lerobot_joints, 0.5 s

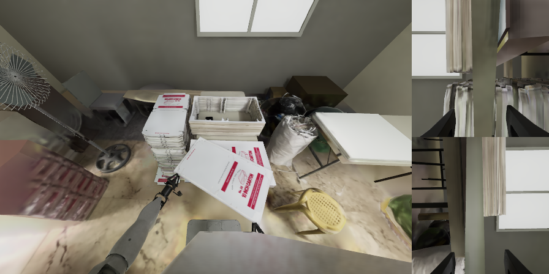R joints 47 -18 15 82 77 -7 -59, 151 -218 40, 99 15 1, -1 0 100, 42. L joints -13 30 -21 -65 -75 -16 -49, 438 283 39, 87 -49 2, 2 -1 -100, 42. Torso joints -170. Base. Camera 160 61 895, 60 1 -80, 1 -100 -1
{"right_j1.pos": 46.7, "right_j2.pos": -18.2, "right_j3.pos": 15.3, "right_j4.pos": 81.5, "right_j5.pos": 76.6, "right_j6.pos": -7.5, "right_j7.pos": -59.2, "right_grip.pos": 47, "left_j1.pos": -13.4, "left_j2.pos": 30.1, "left_j3.pos": -20.6, "left_j4.pos": -65.0, "left_j5.pos": -75.4, "left_j6.pos": -16.5, "left_j7.pos": -49.0, "left_grip.pos": 46, "t1.pos": -170.0, "forward.pos": 0.0, "left.pos": 0.0, "turn_left.pos": 0.0}

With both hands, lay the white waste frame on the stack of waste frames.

{"right_j1.pos": 45.7, "right_j2.pos": -18.2, "right_j3.pos": 15.1, "right_j4.pos": 81.1, "right_j5.pos": 76.9, "right_j6.pos": -6.4, "right_j7.pos": -58.6, "right_grip.pos": 0, "left_j1.pos": -12.1, "left_j2.pos": 29.5, "left_j3.pos": -20.8, "left_j4.pos": -64.2, "left_j5.pos": -75.5, "left_j6.pos": -16.6, "left_j7.pos": -48.2, "left_grip.pos": 0, "t1.pos": -170.0, "forward.pos": 0.0, "left.pos": 0.0, "turn_left.pos": 0.0}
